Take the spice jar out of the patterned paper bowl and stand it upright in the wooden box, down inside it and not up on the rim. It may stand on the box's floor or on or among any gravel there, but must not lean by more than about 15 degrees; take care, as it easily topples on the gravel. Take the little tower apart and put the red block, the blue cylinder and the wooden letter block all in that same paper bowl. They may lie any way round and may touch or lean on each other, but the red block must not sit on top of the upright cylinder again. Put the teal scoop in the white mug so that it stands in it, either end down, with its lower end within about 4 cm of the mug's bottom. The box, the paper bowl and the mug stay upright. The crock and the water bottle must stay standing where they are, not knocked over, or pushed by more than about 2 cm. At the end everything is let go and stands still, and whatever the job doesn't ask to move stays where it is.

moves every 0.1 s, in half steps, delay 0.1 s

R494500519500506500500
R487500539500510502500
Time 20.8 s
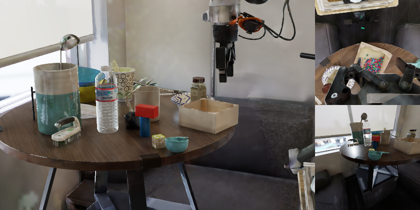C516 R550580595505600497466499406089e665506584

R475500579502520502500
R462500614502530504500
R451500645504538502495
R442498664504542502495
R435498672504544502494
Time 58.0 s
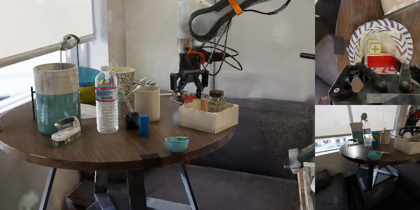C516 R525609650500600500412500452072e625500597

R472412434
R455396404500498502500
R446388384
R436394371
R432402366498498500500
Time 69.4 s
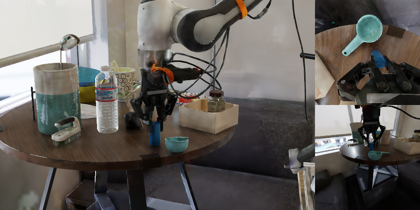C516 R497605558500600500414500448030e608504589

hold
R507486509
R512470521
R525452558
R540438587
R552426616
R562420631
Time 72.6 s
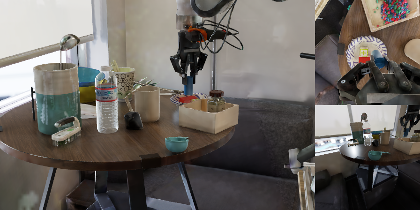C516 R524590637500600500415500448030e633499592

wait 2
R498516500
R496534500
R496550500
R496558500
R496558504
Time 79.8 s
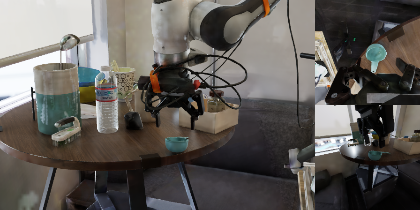C516 R511602545506598517403501526088e610504586

R503550506
R503542506
R503530506
R503520506
R501514506
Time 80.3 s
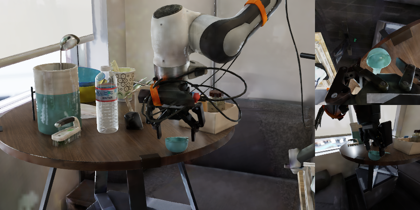C516 R511609545507598517404502526088e608504586

R500510504
R500508504501500506460
R498508504501500506460
R501506506500500504460
R503502508500500504460
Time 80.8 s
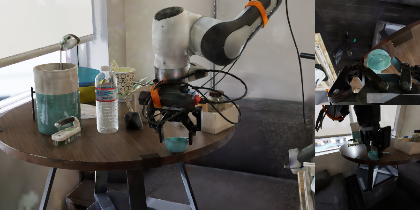C516 R511610545506598516403501526070e608504586

R503498506500500502460
R504496504500500502460
R504496502500500500460
R504496498500500500460
R502498496
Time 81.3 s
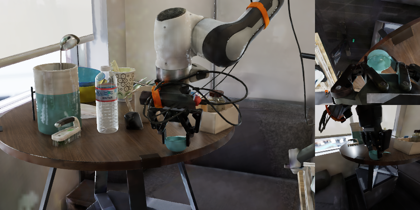C516 R511610546504598517404500527061e609504586

R502498496
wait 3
R501480508
R501462516
R494430547
R486406573
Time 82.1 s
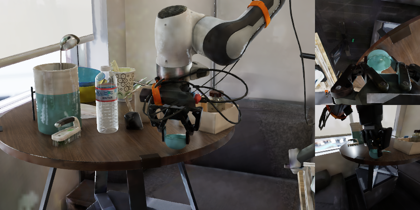C516 R511608547503598517404499527061e611503586

R477384598488498499490
R470372613476496502490
R468370619456496506490
R469370621443494511490
R468372619435494514490
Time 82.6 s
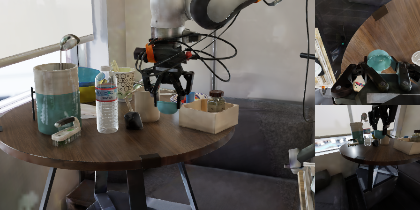C516 R505588566500600504404499528061e621501586

R466376617431492516490
R462382614429492516490
R456386612425492517490
R448402617421490517490
R439416622419490517490
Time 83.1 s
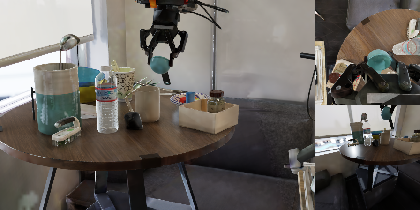C516 R500564590487591460404498528061e625500591

R434454616423490517490
R431486609429490514490
R443514581447490511490
R453526556461490508490
R468520529476490502490
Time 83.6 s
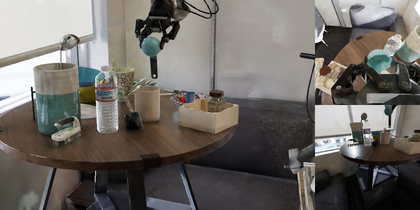C516 R492557610478564427404499528061e614503604

R479506510486492501490
R488496501492492501490
R492492501494494501490
R494494501494494499490
R494498501494496499490
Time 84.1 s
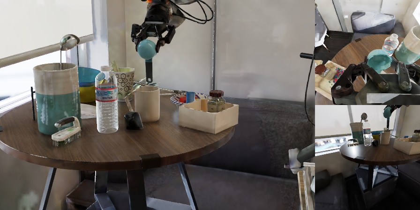C516 R490558612479559422403499526061e609506609

R494502503496496498490
R494504505
R496502502
R498500500
R500498500
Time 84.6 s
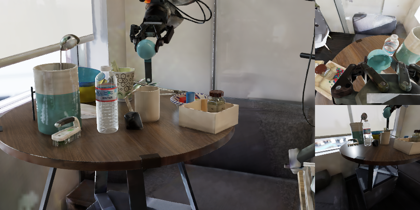C516 R489558613481558421403500524061e607507610

hold
hold
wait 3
R500522498
R498542498
R498568498
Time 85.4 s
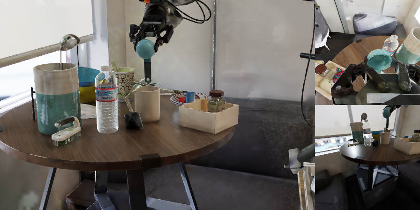C516 R489558613481558420403500523061e606507611

R496588500
R496600500
R496604500
R498594498
R500582498
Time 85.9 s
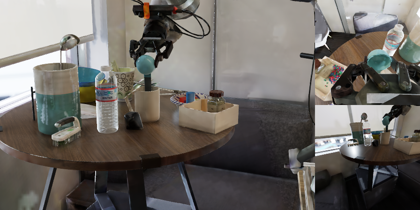C516 R488572613482557420403501523061e604508612

R500568496
R502560496
R502552496
R502550496
R500538496
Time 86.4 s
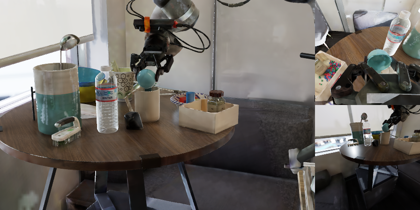C516 R489582613482556419403501523061e603509613

R500528496
R500520496
R498516496
R498514496504502502514
R498514496504502502512
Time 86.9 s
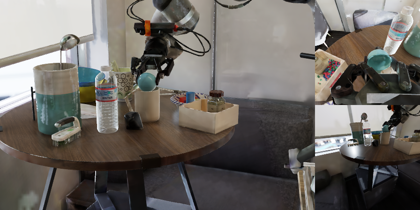C516 R489585613482557420403501523061e602509613

R500512496504502502512
R502508498502502500506
R504502500
R504498502
R504496504
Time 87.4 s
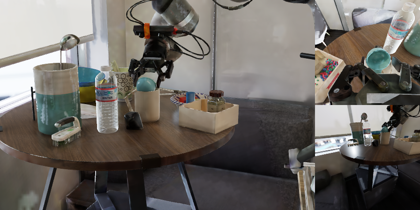C516 R489587612481557420403501524073e602509613

R504494502
R504496500
R502496498
hold
hold
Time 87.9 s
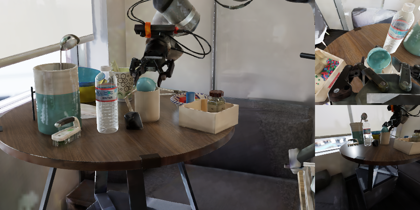C516 R489586612481558421403500524073e603509612

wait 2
R503484508
R505466516
R508442525
R511420531
R510406539
R510400543
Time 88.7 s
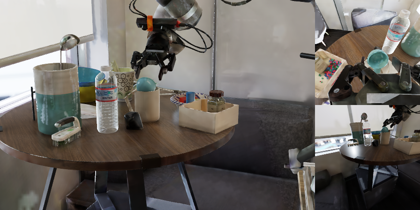C516 R490579615479558421403499524073e605508612

R508418539
R503438534
R502466522499498494500
R499484514499498494500
R501494510499496494500
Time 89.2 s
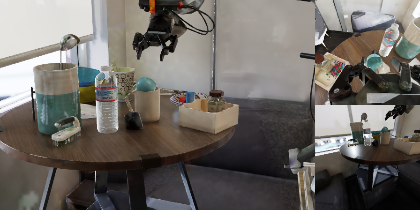C516 R491567620478557421403497525073e607507612

R501498510499498494500
R501498510499498494500
R501500510499498494500
R499500510499498494500
R499504508
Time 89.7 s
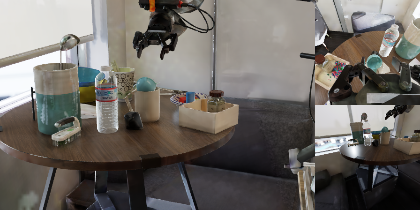C516 R491565620479557421403498525073e606508612

R497506506
R498506502
hold
hold
hold
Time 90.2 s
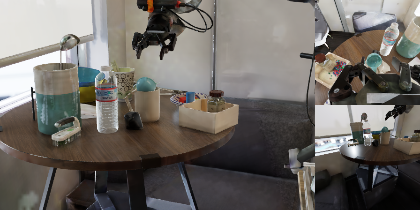C516 R491566621481558421403500524073e605509614

hold
hold
hold
hold
hold
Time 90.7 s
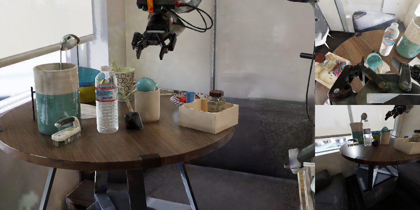C516 R491566621481558421403500524073e605509614

hold
hold
hold
hold
hold
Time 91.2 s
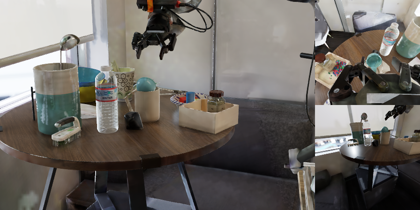C516 R491566621481558421403500524073e605509614

hold
hold
hold
hold
hold
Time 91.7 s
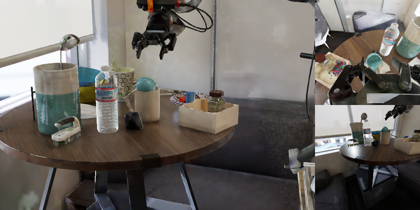C516 R491566621481558421403500524073e605509614

done
